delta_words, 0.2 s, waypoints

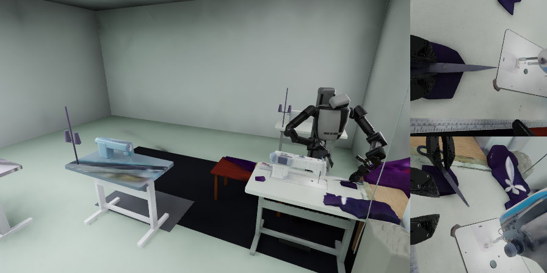R 1147 971 1821, 5 65 -76, -71 56 43, 28. L 1271 1027 1682, -57 81 12, 19 0 98, 17. Camera 1077, 0 34 94, 100 0 0

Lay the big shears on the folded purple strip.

R right 0 tipaway 0 open 1 L left 5 up 2 away 2 cw 1 close 17
